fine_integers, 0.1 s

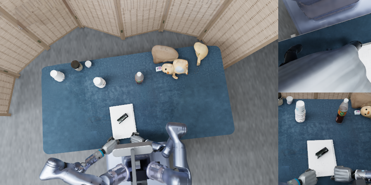R 177 -26 27, 8 -14 -99, 29 95 -11, 93, tips 19 64 141, 24 141 151, -9 77 98, -18 85 79, -40 99 85. L 155 199 27, 19 23 -95, 32 -93 -16, 99, tips -18 66 132, -10 154 141, 9 86 83, 29 82 78, 45 94 67. Camera 323 -24 1411, 15 -2 -99, -8 -100 1
17653,-2556,2683,4350,30059,-1914,9309,1866,6365,14054,2391,14140,15122,-859,7698,9764,-1776,8511,7861,-4041,9865,8539,15550,19868,2656,-28901,-4582,-3389,9870,-1783,6561,13165,-1016,15374,14149,908,8615,8268,2920,8157,7842,4487,9406,6684

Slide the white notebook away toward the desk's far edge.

19198,-2601,2662,5261,29942,-1970,9760,1842,6445,14006,2348,14065,15128,-857,7698,9760,-1774,8511,7858,-4039,9863,8533,17417,19852,2730,-28750,-5198,-3335,9766,-1785,6484,13199,-1040,15457,14134,907,8615,8266,2919,8157,7839,4488,9406,6686
